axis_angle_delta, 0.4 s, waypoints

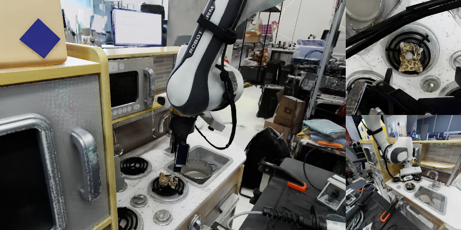R 593 -35 117, 10 0 -99, -72 69 -7, 84. Camera 238 407 485, 60 -71 -36, -75 -66 5

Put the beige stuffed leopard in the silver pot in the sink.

position: 1.9 -0.3 -8.4; rotation: -0.16 -0.29 0.94 3.0
